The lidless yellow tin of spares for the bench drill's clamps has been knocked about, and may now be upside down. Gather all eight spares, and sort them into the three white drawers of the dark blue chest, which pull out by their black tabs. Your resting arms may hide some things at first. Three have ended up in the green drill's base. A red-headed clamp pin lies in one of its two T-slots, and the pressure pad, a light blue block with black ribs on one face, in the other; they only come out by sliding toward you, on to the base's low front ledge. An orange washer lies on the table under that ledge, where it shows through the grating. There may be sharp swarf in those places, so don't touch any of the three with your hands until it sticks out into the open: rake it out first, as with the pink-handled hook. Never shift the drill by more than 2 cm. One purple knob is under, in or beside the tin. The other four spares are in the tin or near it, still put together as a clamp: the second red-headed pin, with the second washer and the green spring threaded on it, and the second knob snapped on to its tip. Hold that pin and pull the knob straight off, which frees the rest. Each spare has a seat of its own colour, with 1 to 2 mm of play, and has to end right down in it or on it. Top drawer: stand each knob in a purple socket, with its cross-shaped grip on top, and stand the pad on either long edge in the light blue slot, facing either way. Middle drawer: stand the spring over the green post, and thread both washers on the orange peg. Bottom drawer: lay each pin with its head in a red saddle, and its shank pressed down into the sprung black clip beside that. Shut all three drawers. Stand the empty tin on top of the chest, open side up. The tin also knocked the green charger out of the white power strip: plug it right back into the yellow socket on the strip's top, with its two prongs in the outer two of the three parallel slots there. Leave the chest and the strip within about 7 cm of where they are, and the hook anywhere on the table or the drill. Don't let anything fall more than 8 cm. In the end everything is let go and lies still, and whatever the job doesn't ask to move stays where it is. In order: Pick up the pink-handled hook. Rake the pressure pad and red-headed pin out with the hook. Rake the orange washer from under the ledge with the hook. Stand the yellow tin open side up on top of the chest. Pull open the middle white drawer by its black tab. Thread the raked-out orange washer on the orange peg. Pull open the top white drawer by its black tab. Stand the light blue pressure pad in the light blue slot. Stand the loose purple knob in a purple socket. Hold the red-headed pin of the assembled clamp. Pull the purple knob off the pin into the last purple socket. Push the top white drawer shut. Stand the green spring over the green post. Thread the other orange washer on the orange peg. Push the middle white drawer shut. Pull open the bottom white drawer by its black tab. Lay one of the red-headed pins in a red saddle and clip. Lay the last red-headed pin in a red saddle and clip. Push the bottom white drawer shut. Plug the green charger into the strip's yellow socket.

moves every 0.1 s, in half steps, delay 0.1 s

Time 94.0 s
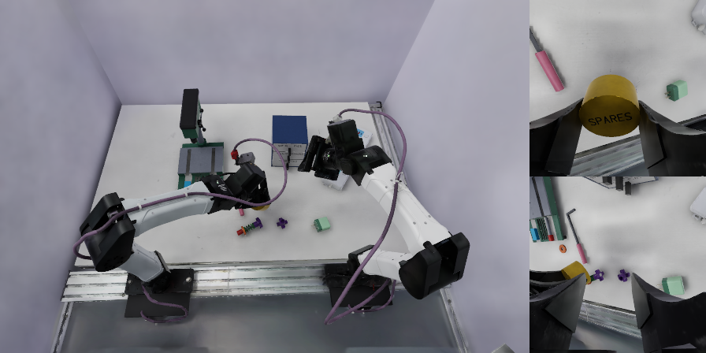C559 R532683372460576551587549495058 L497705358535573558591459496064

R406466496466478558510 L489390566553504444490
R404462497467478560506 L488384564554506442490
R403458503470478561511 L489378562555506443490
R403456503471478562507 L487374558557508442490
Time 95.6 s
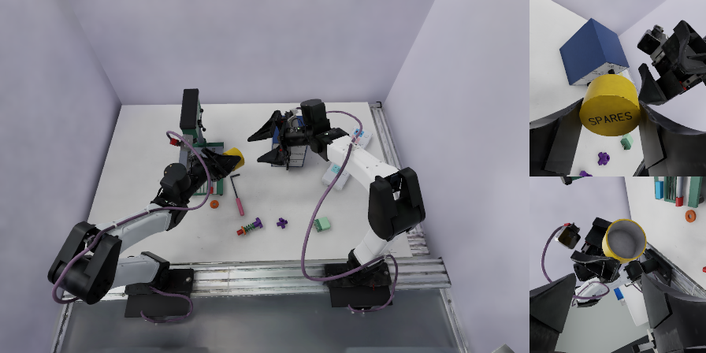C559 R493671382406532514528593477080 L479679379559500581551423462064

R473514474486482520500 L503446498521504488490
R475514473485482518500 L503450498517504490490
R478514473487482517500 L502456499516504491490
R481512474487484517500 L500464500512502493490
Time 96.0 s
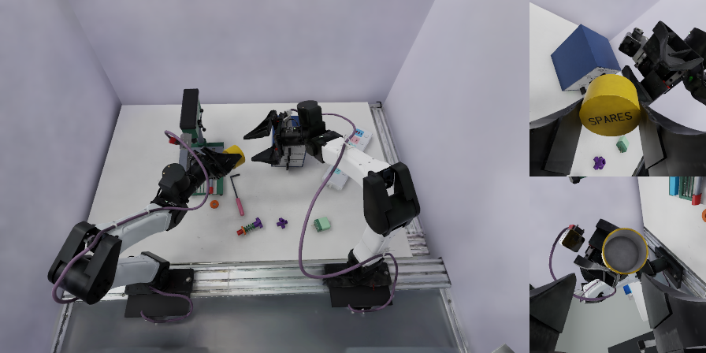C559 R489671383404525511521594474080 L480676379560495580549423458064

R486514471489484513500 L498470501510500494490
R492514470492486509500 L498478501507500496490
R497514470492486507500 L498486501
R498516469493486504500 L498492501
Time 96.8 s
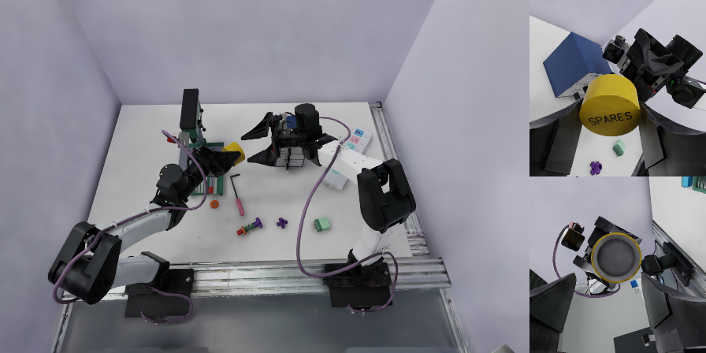C559 R487672381402520506517594471080 L480673379561490579546424454064

R500504491
hold
hold
hold
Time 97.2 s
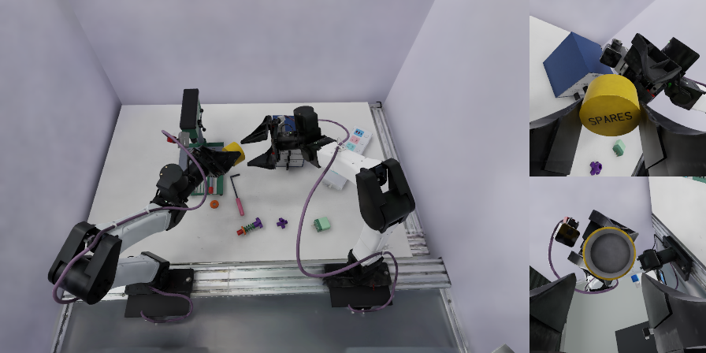C559 R487673379402519503518594471080 L480673379561490579546424454064

hold
hold
hold
hold
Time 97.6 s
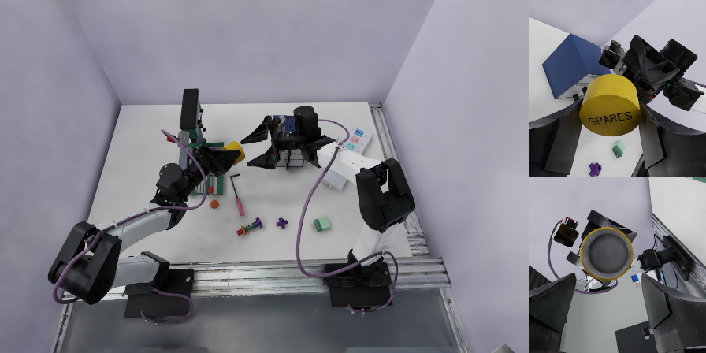C559 R487673379402519503518594471080 L480672379561489579546424454064

hold
R484502504
R472504507500500500500
R461506508
R461502516
R472490520505504501500
R476480523506504503500 L499494498
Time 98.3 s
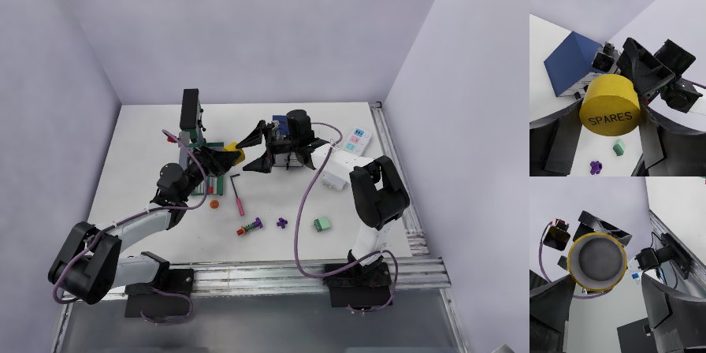C559 R483677378402521500520593469080 L480673379561491579547424455064

R476480523506504503500 L499492498
R473482522506504503500 L499492498
R472482520506506503500 L499492498
R472482520506506503500 L499494498
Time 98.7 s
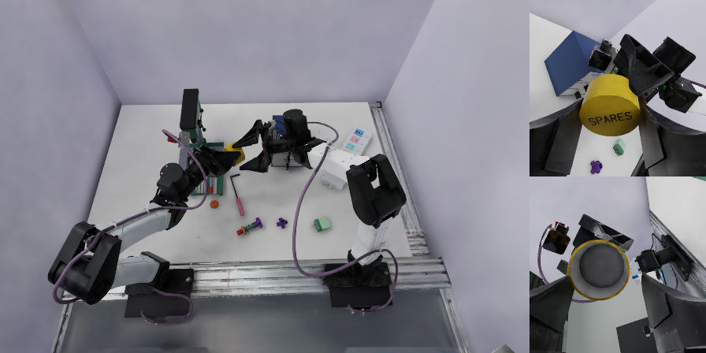C559 R480677378402520500520593469080 L480673379561491579547424455064

R476482518506506503500 L500494500
R481482520505506501500 L500494500
R486482520505506501500 L500496500
R490482519505504501500 L500496500
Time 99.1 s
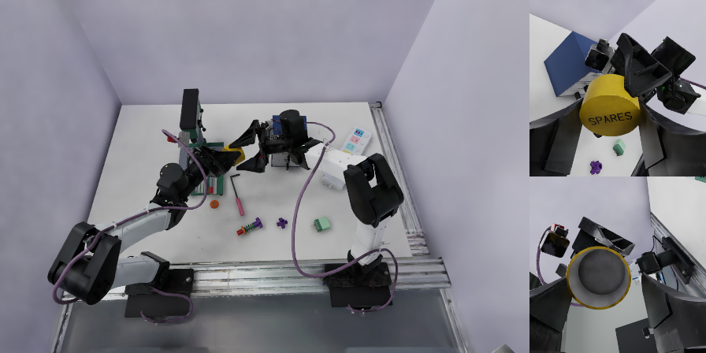C559 R478677378402520500519593470080 L480673379561490579547424455064

R490484519504504502500
R492486518504504502500
R492486518
R493486516
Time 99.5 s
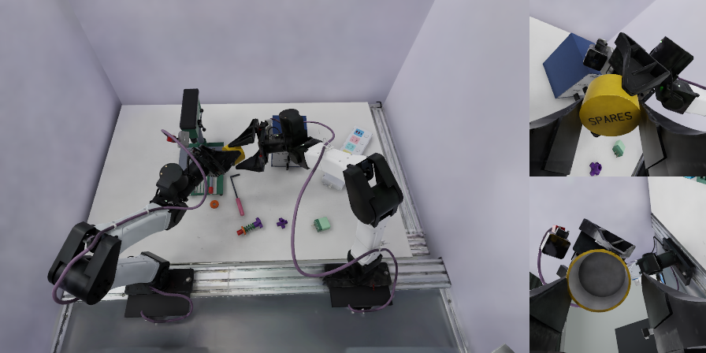C559 R478676379402520501519594470080 L480672379561489579546424454064

R495488512 L500504500
R499490505 L500508500
R498494501 L500510500
L500510500
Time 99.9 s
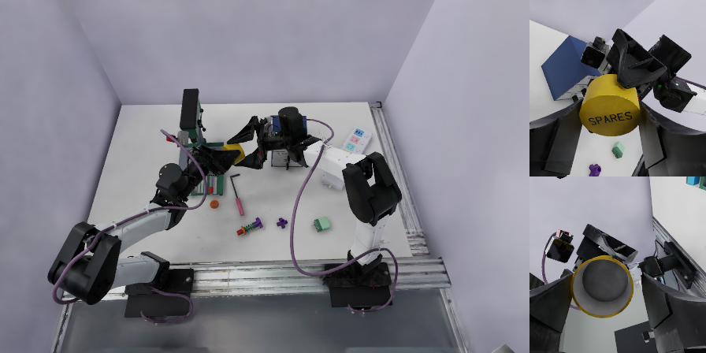C559 R477675381402519502518594471080 L480671379560488579546425453064

L500510500
L500510500
L500510500
L500510500
L500508500
L500508500
L500506500
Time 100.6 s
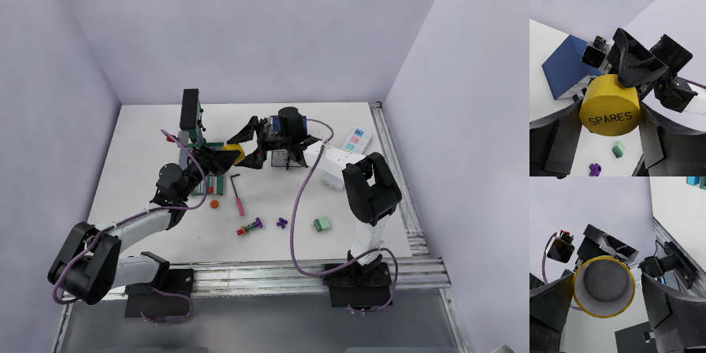C559 R477675381402519502518594471080 L480672379561489579546424454064

hold
hold
hold
hold
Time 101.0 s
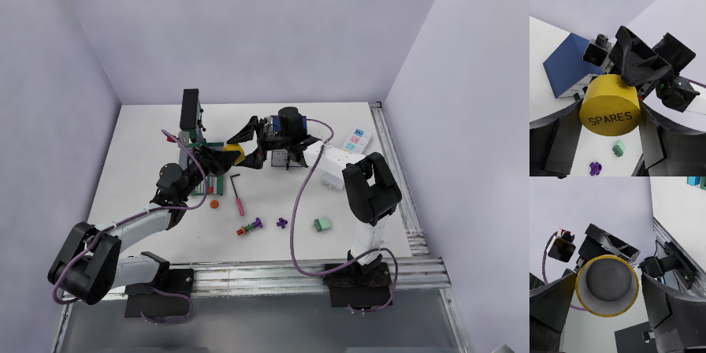C559 R477675381402519502518594471080 L480673379561490579547424454064

R502498499500500500460
R502498499500500500460
R502498499500500500460
R502498499500500500460
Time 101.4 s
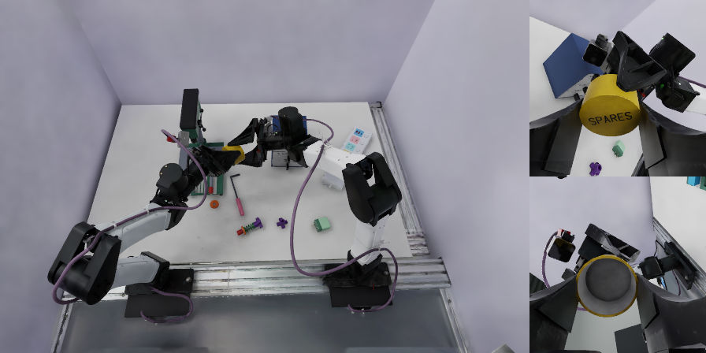C559 R477675381402519502518594471063 L480672379560490579546424454064

R502498499500500500460
R502498499500500500460
hold
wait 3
L500500500500500500514
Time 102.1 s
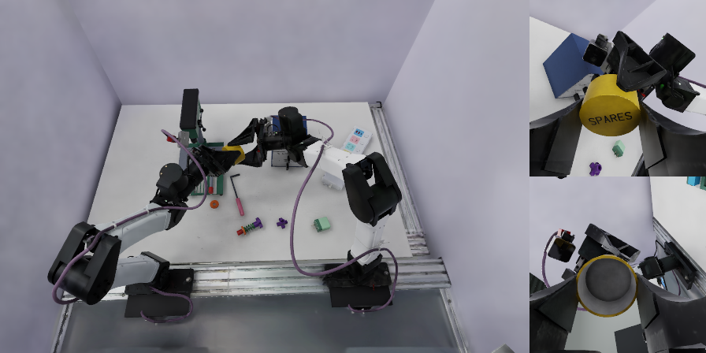C559 R477675381402519502518594471063 L480672379560490579546424454064

L500500500500500500513
L500500500500500500512
hold
hold
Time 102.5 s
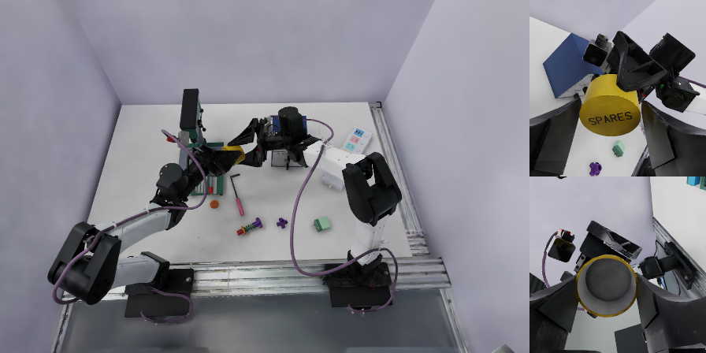C559 R477675381402519502518594471063 L480672379560490579546424454076

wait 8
L487504482
L473506465
L460512447
L455526441
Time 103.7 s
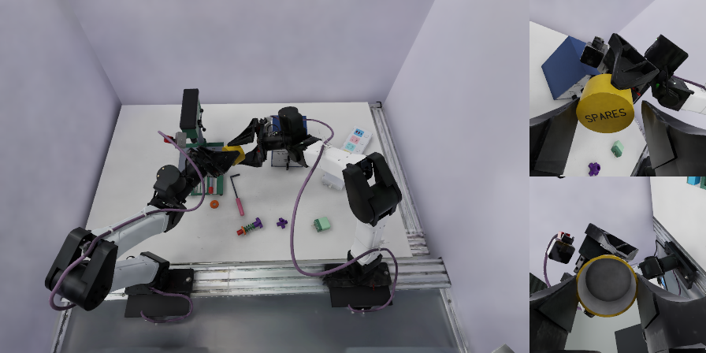C559 R477674381402519502518594471063 L476670376559486579546425452076

R499504503 L472532459492502502500
R499506503 L489536476489504504500
R516510521508502486490 L501544495485504506500
R533514538519504473490 L502548499483502507500
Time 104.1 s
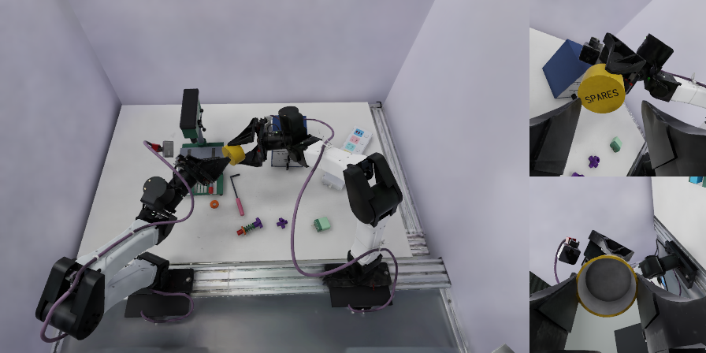C559 R477674380402520502518594471063 L473668370560483578545426450076

R549514553529506463490 L500542500485502506500
R559516563535506457490 L500540500487500505500
R567532561535506452490 L500534500489500504500
R567544554530504448490 L500526500492500502500
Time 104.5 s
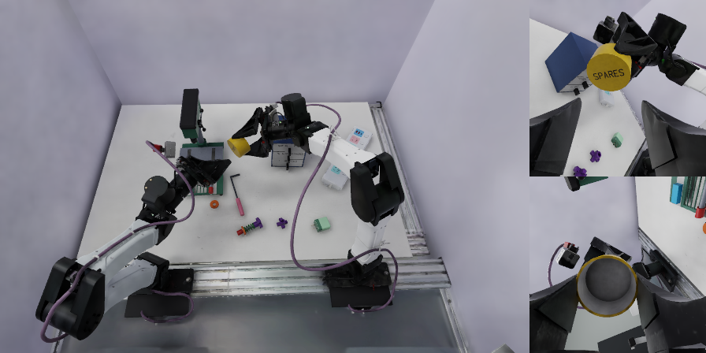C559 R483671389406533509531594486063 L473672370560488579546425453076

R566556552529504446490 L500514500
R567564554526504444490
R568570558526504444490
R569568560525504442490 L500494500
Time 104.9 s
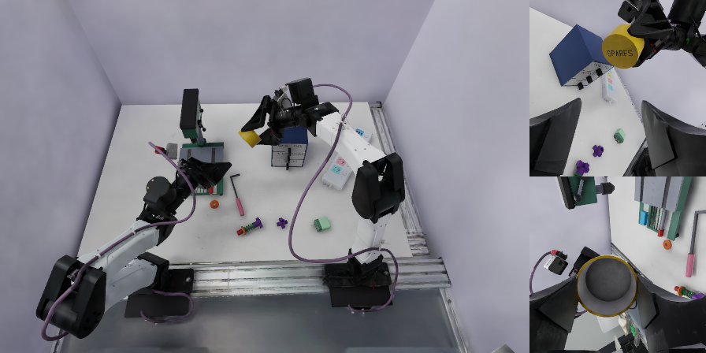C559 R491671396415549519551586501063 L473674370560490579547424455076

R570564559526504444490 L500496500
R571558561527504446490 L500496500
R574556561527504446490 L500496500
R573554564528504445490 L500496500
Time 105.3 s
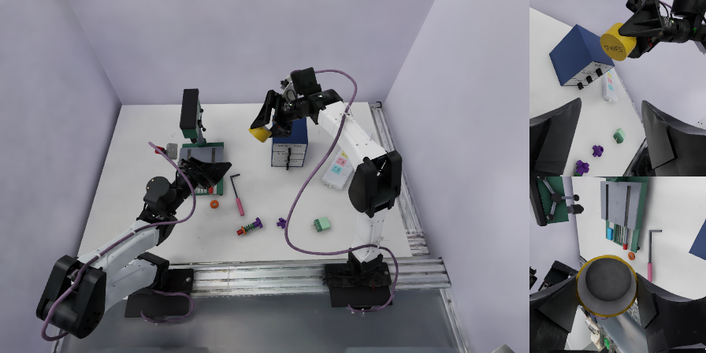C559 R500674403429563530569572512063 L473674370560490579547424455076

R574552566528504445490 L500496500
R575550568528504445490 L500496500
R576548569529506446490 L500496500
R578546573531506445490 L500496500
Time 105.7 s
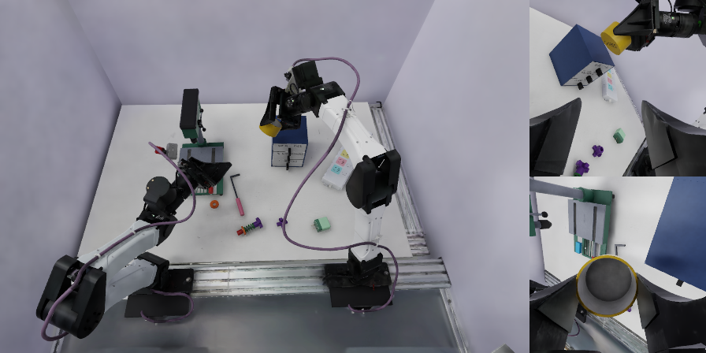C559 R508677411444572541583552521063 L473674370560490579547424455076

R578544573531506445490 L500496500
R578540576531506445490
R577536578532506447490
R578532580534506446490
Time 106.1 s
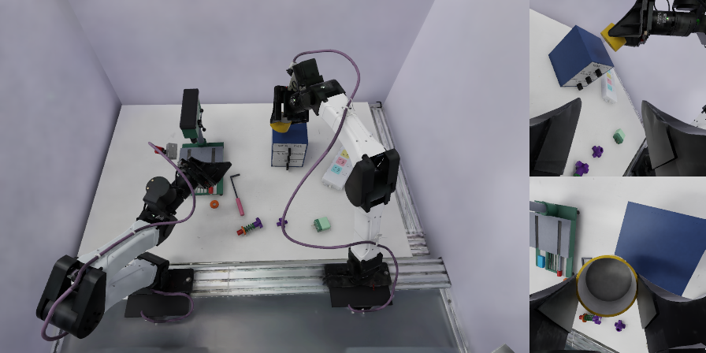C559 R517680418461576552592529525063 L473674370560490579547424454076

R572536581534506451490
R564540576531506457490
R553548564523506464490
R542558545515506473490
